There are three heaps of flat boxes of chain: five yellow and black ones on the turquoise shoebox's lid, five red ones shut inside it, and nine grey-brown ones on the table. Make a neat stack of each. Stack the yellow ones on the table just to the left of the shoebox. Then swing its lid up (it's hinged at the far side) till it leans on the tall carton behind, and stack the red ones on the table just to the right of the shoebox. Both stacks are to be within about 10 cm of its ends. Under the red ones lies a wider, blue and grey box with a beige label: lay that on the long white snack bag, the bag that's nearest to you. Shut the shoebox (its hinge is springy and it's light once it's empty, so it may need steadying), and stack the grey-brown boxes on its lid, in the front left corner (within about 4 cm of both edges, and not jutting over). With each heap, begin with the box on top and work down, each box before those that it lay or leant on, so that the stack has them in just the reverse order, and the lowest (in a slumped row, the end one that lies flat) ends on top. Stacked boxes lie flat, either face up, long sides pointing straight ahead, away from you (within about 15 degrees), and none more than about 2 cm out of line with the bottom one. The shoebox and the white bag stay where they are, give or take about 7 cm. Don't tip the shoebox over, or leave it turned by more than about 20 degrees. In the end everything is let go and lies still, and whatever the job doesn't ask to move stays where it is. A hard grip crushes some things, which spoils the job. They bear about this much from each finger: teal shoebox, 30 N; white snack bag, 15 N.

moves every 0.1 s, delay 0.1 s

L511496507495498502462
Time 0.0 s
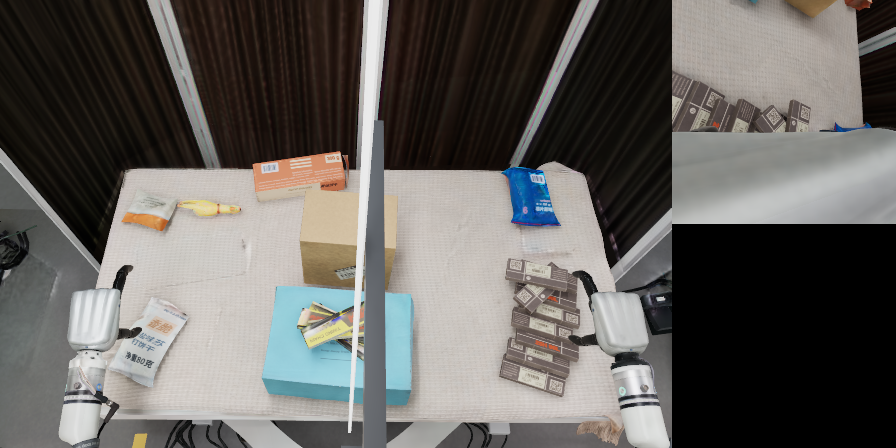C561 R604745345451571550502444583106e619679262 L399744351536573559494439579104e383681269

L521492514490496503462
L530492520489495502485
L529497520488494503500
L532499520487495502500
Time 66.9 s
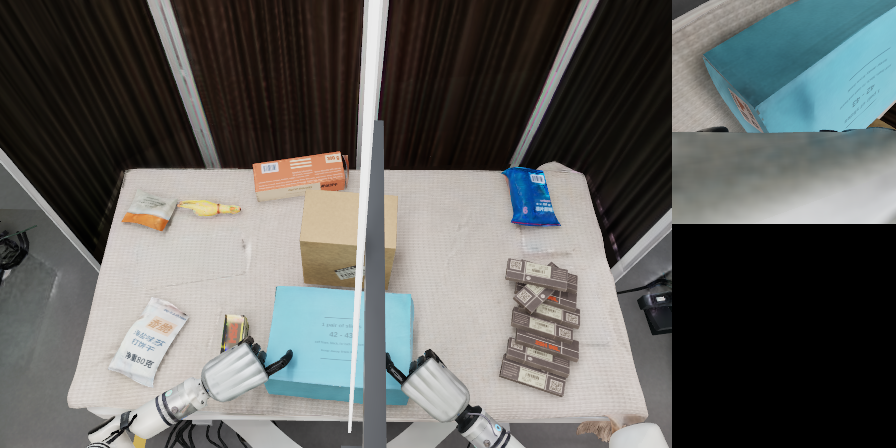C561 R528767324456577546425440527091e604714271 L462768329551576539579440513084e400717264

R498503499
hold
hold
hold
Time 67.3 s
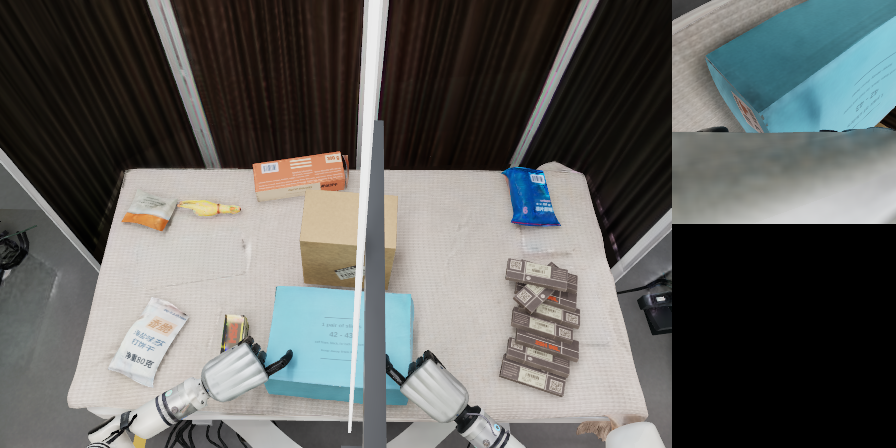C561 R528768324455577546424440526091e603715272 L462768329551576539579440513084e400717264

hold
R496500500 L504500499
R492500501 L507500499
R491500501 L508501499
R492500501 L508502498
R495500501 L507501498
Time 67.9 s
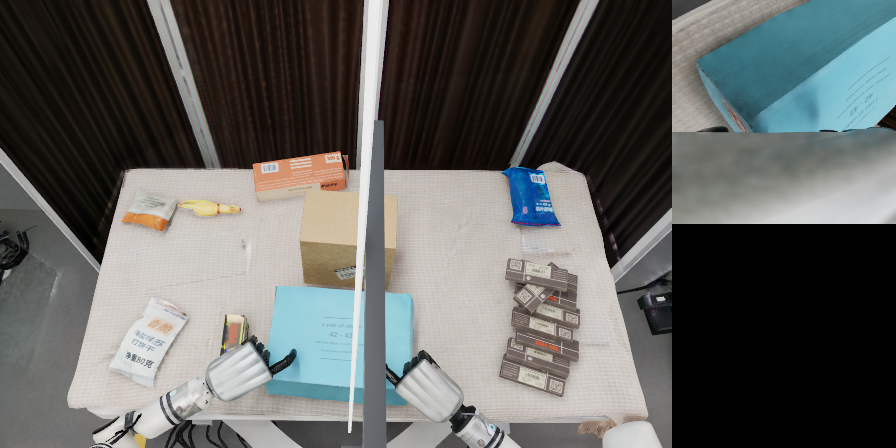C561 R525768324455576546424440526091e603715272 L464768329552576540579440513084e400717263

R494500501 L507501498
R494500501 L507501498
R494500501 L506502498
R496500501 L505501498
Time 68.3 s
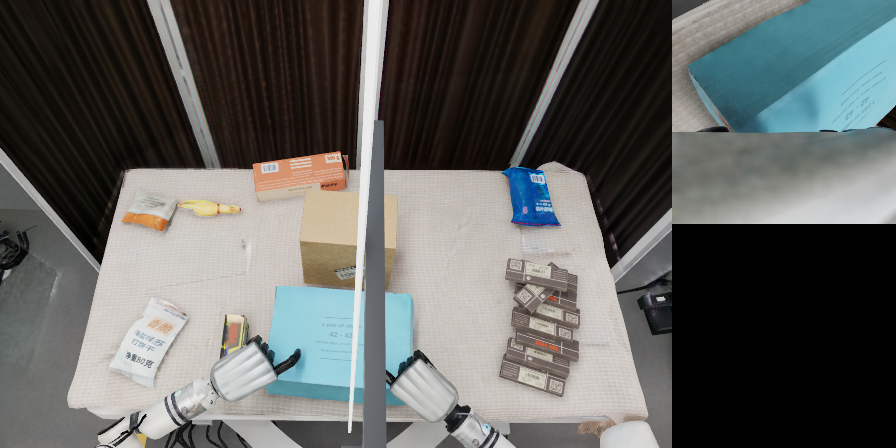C561 R523768324456577546424440526091e602716272 L466768330551576540579440514084e400717262

R497499500 L505501497
R497499500 L505501497
R497499500 L505501497
R497499500 L505501497
R497499500 L504501497
R497499500 L504501497
R497499500 L505501497
R497495499 L505497497499501500500
R497490499 L505492496
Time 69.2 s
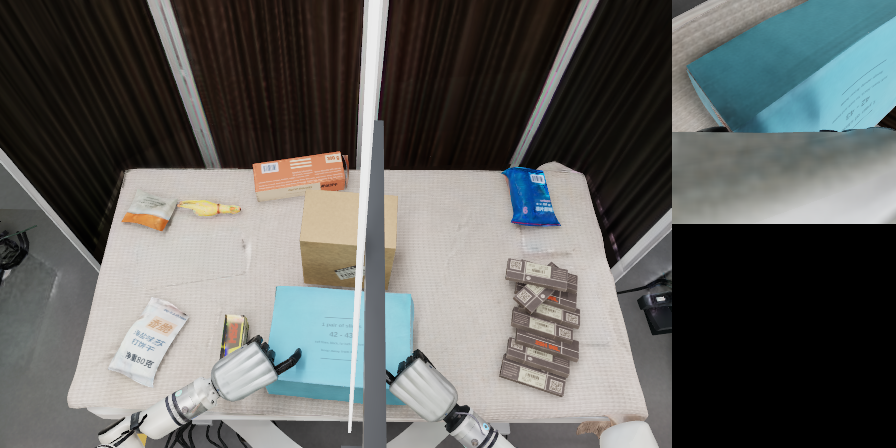C561 R523768324456577546424441526091e602716273 L466768330551576540579440514084e399716262

R497481499498499501500 L505482496498502499500
R497475499497499501500 L505476496496502499500
R497467502497499501500 L505469498496501499500
R497462504496499501500 L505465500496501500500
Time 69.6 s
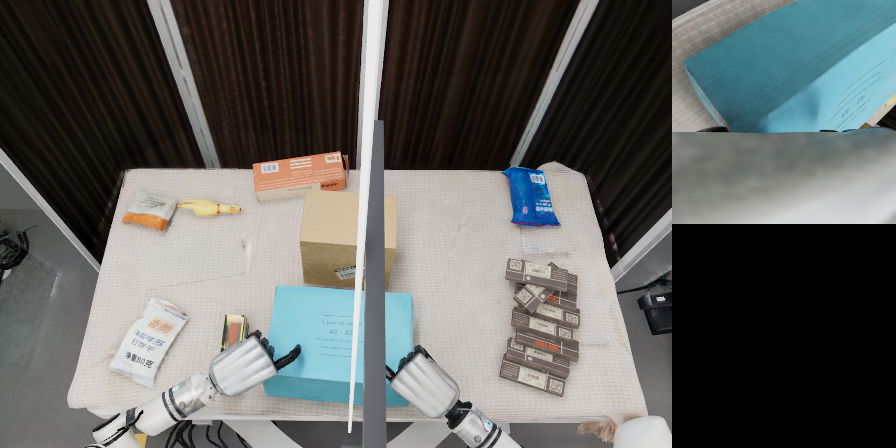C561 R523759324456579543424442529091e607708274 L466759330550578536579441517085e394709259

R497459508496499501500 L505461505496502500500
R497458511496499501500 L505460508496502500500
R497459515496499501500 L505461512496501500500
R497460518496499501500 L506463516496501499500
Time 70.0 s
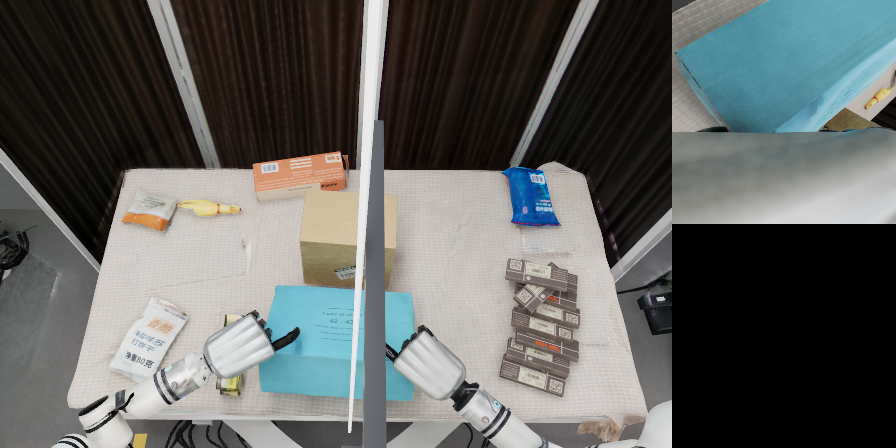C561 R523744329456581538425443533091e612694278 L466744334550581531579443521085e388699259

R497464521496499501500 L506466518496502499500
R497466522497498501500 L506469520496502500500
R497469524497498501500 L507472522497502501500
R497471525497499501500 L507474524497501500500
